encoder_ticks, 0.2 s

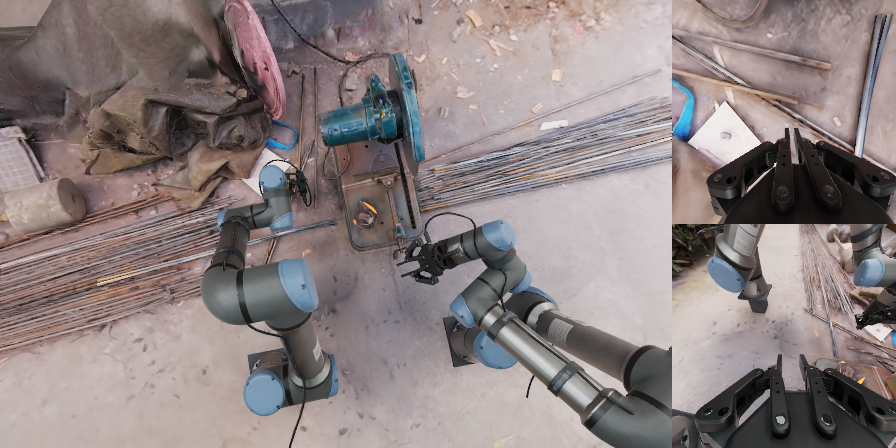R joints -58 -68 -145 -36 131 -61, 262 -119 322, -12 70 -70, 98 17 0, 29. L joints -89 -128 -106 -33 90 88, 610 216 54, 5 1 -100, -100 -4 -5, 9. Camera 252 84 1467, 15 -3 -99, -18 -98 0
1384,1270,398,1637,3543,1350,29,1040,590,844,1672,3074,3050,9

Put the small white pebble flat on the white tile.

1384,1270,398,1637,3543,1350,29,1072,555,913,1635,3075,3192,0
